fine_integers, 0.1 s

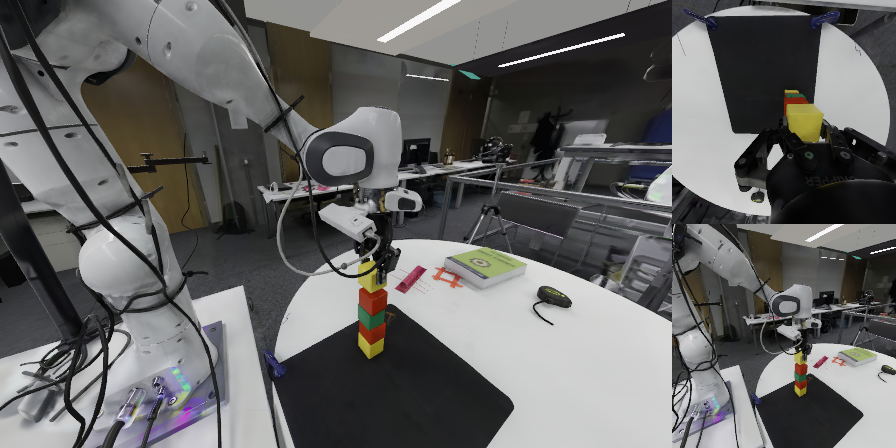R 437 -156 243, 1 0 -100, -6 100 0, 50. Camera 174 -492 540, 42 83 -37, 88 -46 -3
43744,-15572,24280,-921,31350,70,5033

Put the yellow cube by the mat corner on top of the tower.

44108,-15867,23180,-937,31381,50,1006
